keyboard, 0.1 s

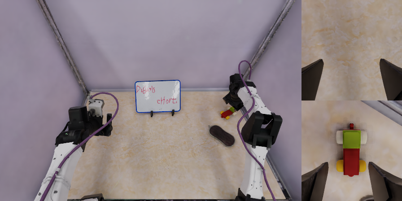R 515 722 580, 50 82 28, 49 0 -87, 61. L -248 620 374, 12 65 75, 99 0 -16, 87. Camera 813, -1 75 66, 100 1 0

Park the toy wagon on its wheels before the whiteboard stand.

-
